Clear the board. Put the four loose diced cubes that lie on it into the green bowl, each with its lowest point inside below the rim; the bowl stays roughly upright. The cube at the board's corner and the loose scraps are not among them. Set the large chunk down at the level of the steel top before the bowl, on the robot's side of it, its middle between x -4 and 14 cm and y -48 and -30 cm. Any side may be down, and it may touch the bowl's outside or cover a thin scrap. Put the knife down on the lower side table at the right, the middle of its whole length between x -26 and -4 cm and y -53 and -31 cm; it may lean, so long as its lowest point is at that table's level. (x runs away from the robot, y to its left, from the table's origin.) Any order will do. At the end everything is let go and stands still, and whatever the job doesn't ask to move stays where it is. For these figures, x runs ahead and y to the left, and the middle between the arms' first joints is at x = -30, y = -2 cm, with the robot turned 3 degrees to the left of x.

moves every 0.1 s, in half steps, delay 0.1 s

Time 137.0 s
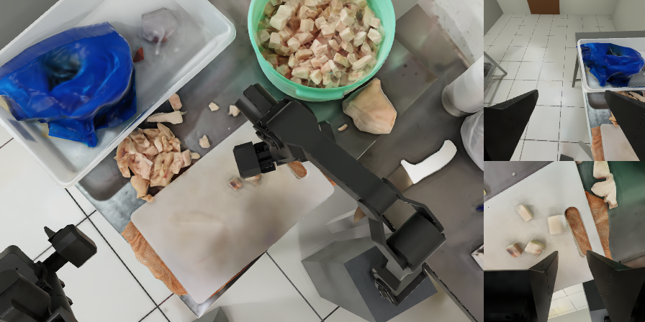C580 R520775299502600496594499534037 L415722255450565557575500566086

R422510521500420500500
R424510521500420498500
R442506517500438498500
R457506511500454500500
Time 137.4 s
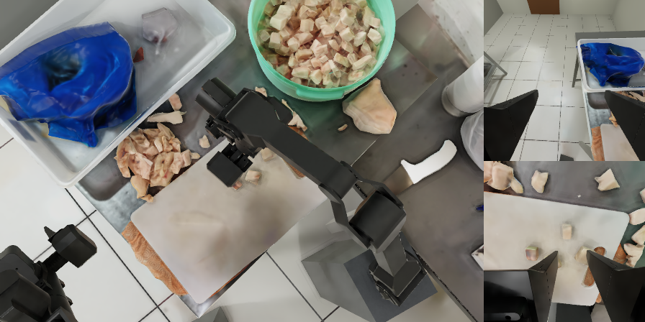C580 R503777304503600496558501582037 L415722255450565557575500566086

R480504504500478500500
R494502501498494500500
hold
hold
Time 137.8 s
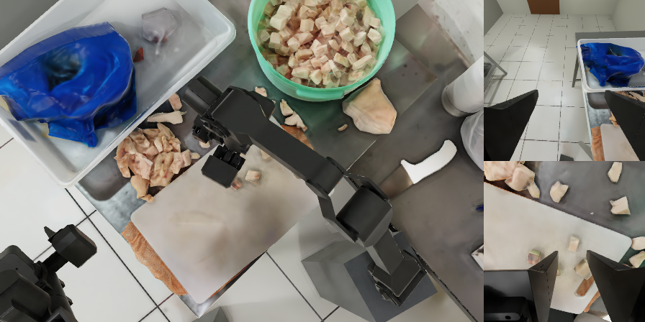C580 R501778305503600496550502586037 L415722255450565557575500566086

hold
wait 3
R502502502500516500500
R502506504500530500500
R502522504500528500500
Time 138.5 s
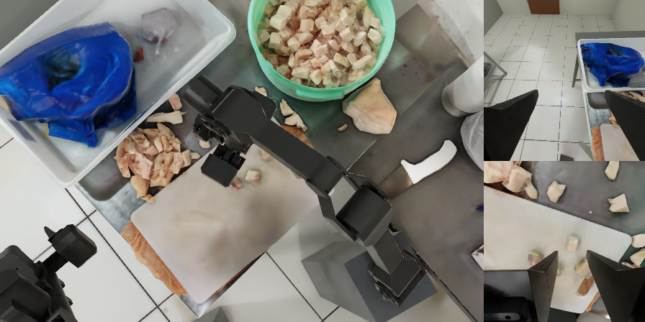C580 R501778305503600496556502583037 L415722255450565557575500566086

R502536504500518500500
R502542500500508498500
R502538500
R500522500500500500471
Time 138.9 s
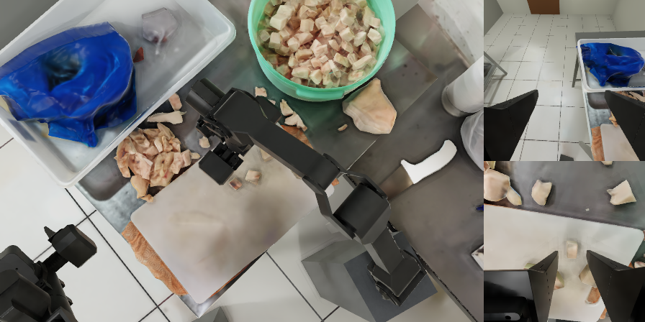C580 R502785306503600496566501575037 L415722255450565557575500566086

R500508500500500500471
R500502500500500500485
hold
hold
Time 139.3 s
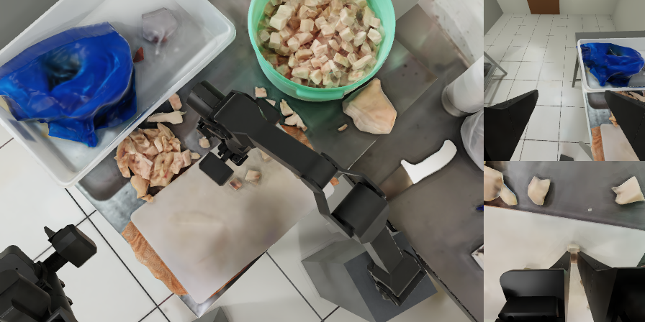C580 R502787306503600496566501575006 L415722255450565557575500566086

R500498500
R500484500
R500468500
R500452502
R500442500
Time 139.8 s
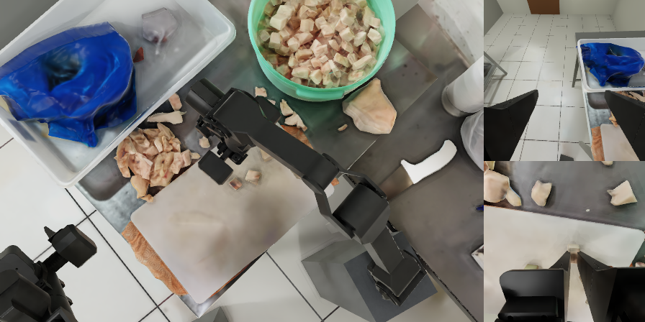C580 R502783306503600496566501575007 L415722255450565557575500566086

R500462500
R498486500
hold
hold
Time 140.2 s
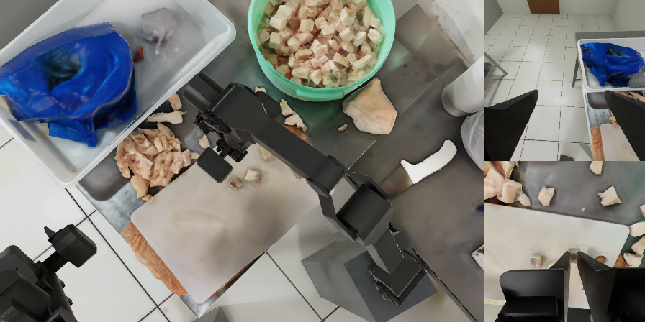C580 R502777306503600496566501575007 L415722255450565557575500566086

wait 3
R507476511504500504495
R515450524509500507495
R527418539513500511495
R532398549518498514508
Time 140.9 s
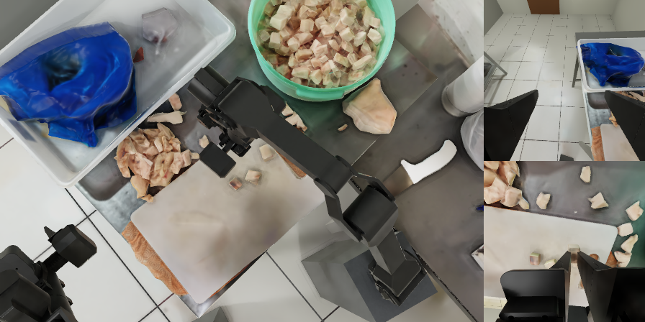C580 R503771309500600499566501575006 L415722255450565557575500566086

R539392556520500514500
R543396557520500514500
R558418566517500508500
R573434574517500506500
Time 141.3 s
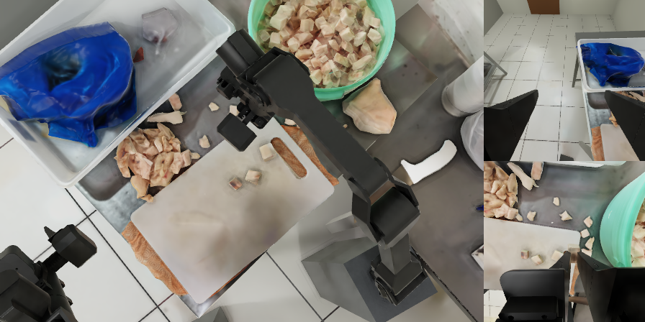C580 R511751321490599512566497575006 L415722255450565557575500566086

R588466578516500500500
R594486580516500498500
R598498581513502494500
R596500581513502494500
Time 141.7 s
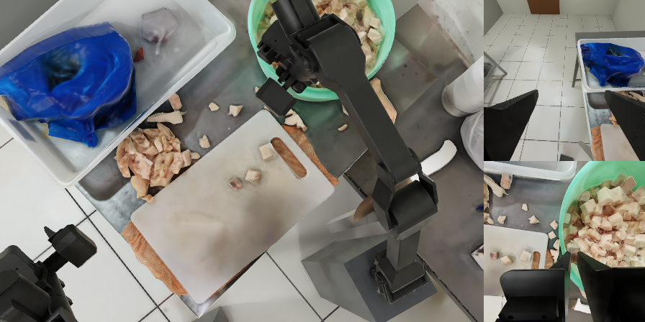C580 R528744337489597522566490575006 L415722255450565557575500566086

R596504581511502495500
R594508580511500495500
R576534562499500494500
R558560548489500495500
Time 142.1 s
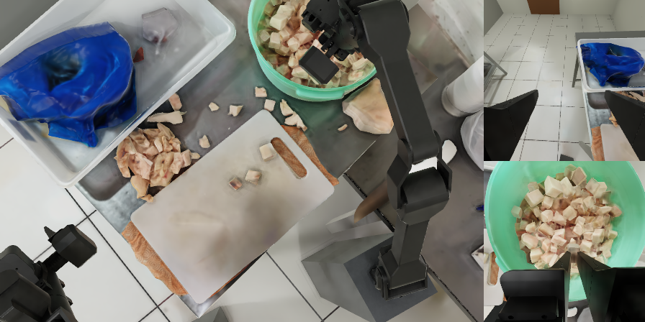C580 R547746353493595529566483573006 L415722255450565557575500566086

R529564525485500496500
R513558509485500496500
R502528500492500497500
R502512498
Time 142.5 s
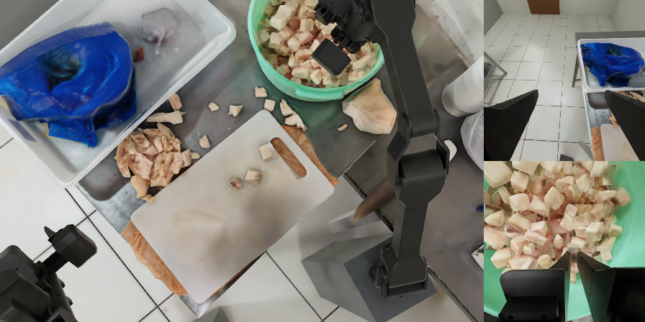C580 R553758357495598521565488575006 L415722255450565557575500566086

hold
hold
hold
R500498500500500500540
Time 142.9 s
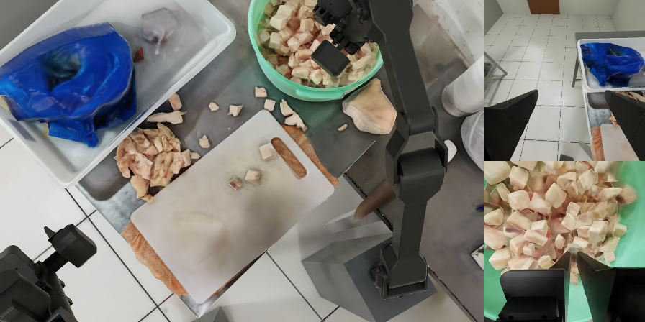C580 R553758357495598520565488575006 L415722255450565557575500566086

R500498500500500500540
R500496500500500500527
R500496500500500500505
R496470496508500503500
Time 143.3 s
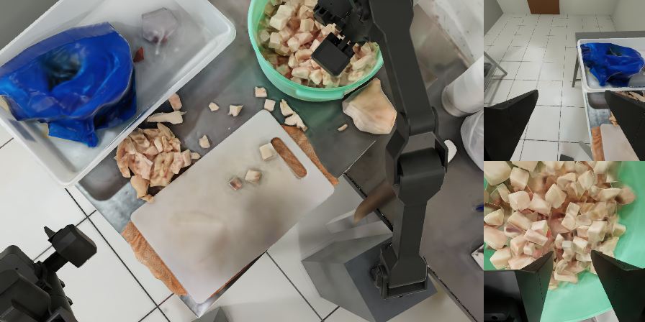C580 R553758357495598520565488575047 L415722255450565557575500566086

R491444493517502504500
R467440460513506507500
R444448430505510509500
R427474410493514509500
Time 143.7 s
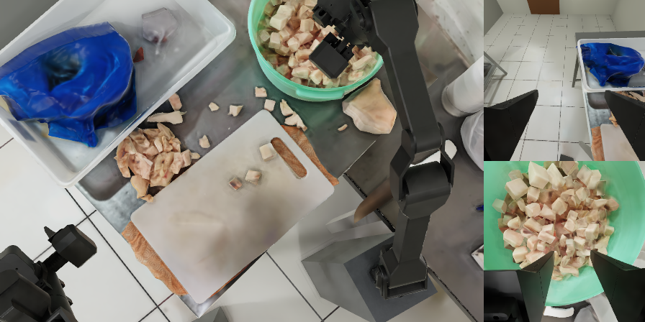C580 R547747350493596528569485571047 L415722255450565557575500566086

R423490406489514509500
R424500402485514508500
R424502402485514508500
R424498402485514506500
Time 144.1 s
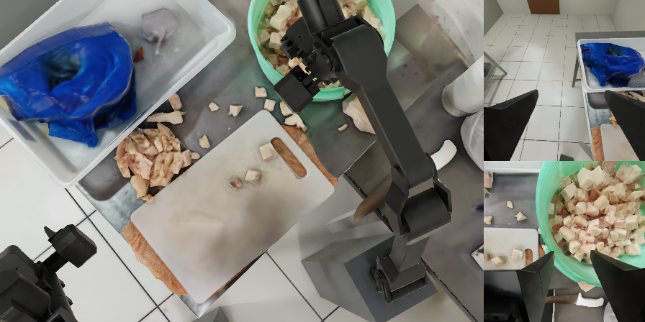C580 R533745333491597522575493565047 L415722255450565557575500566086

R424500402485514506500
R425516406482518504500
R429534410480520502500
R452574435479522496500
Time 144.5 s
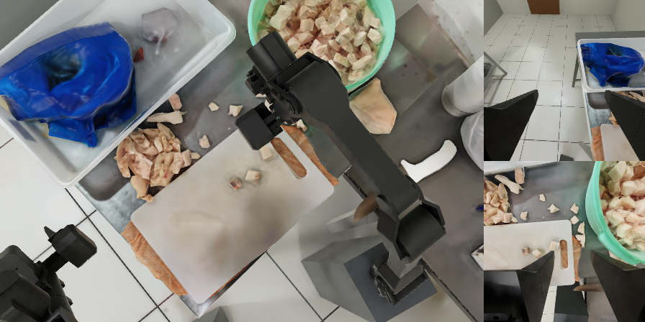C580 R518746314491599512582500557047 L415722255450565557575500566086

R473602461481522492500
R490618485482522488500
R497618494484520488500
R500594498489516491500
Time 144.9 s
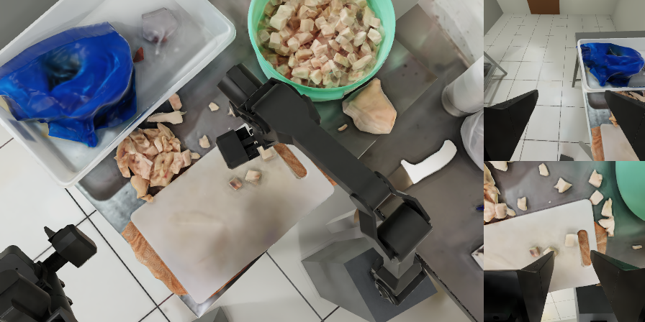C580 R513766306498600501590501543047 L415722255450565557575500566086

R500572498491512493500
R500534500496506496500
R500510500
hold
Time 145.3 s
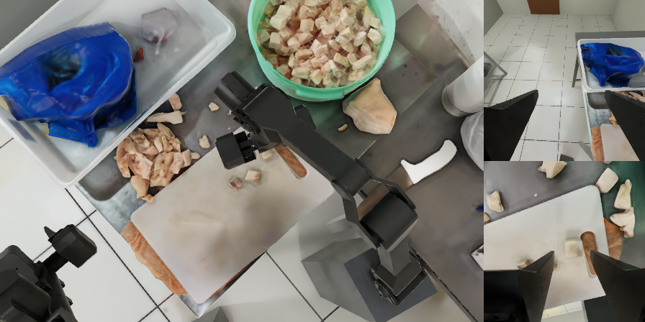C580 R514778306503600496593499536047 L415722255450565557575500566086

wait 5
R507514495
R515526490
R513534490
R505534495
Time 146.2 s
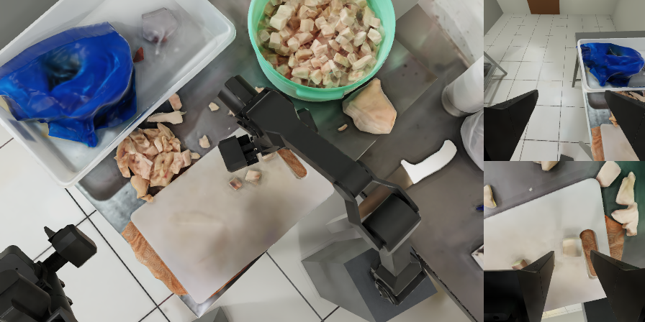C580 R515781304503600496593499536047 L415722255450565557575500566086

R500530500
R500528500
R500516500498498500470
R502508498498498500470
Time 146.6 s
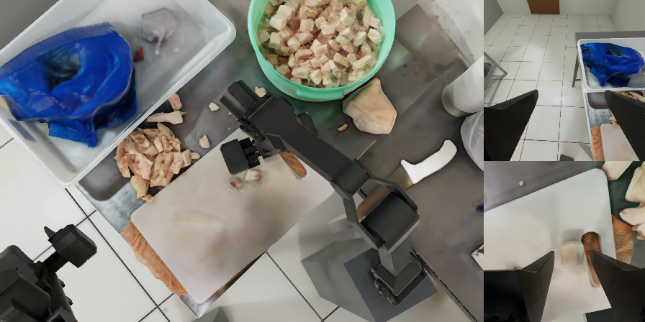C580 R516786304502600496593499537039 L415722255450565557575500566086

R500504500500500500485
R500504500
hold
R500500498
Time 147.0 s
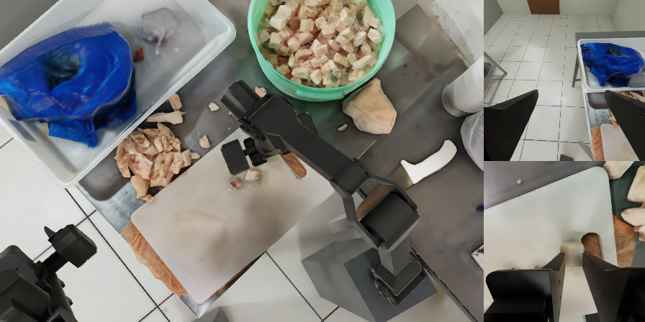C580 R516787304502600496593499537019 L415722255450565557575500566086

R500486498
R500470498
R498452502
R500442500
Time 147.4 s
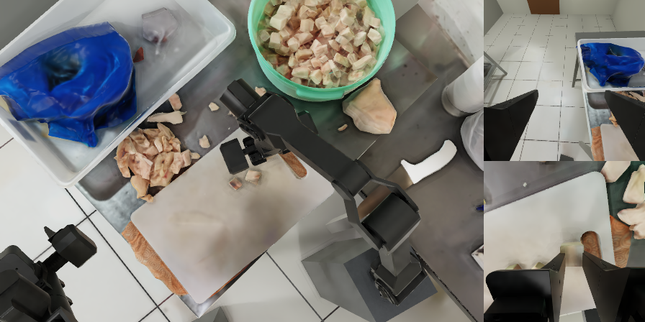C580 R516783304502600496593499537019 L415722255450565557575500566086

R500464500
R500488500
hold
hold
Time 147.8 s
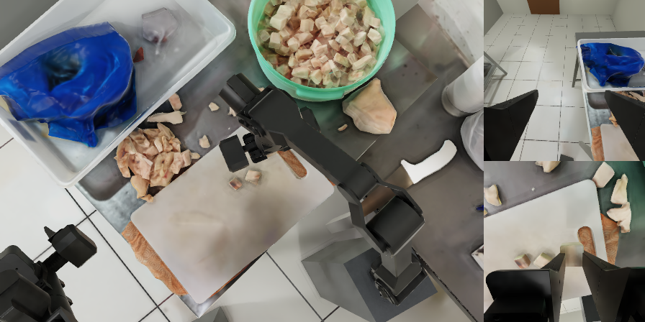C580 R516777304502600496593499537019 L415722255450565557575500566086

hold
R502472504504500502495
R503444510507500505495
R504410516511500511495
R508388519516500512508
R510382535520500514500
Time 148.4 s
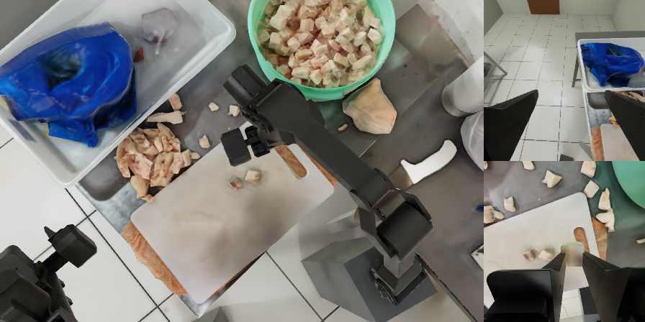C580 R516764307497600501593502537018 L415722255450565557575500566086

R513386547519500512500
R521418578521500510500
R528446601523500509500
R532480617523500507500
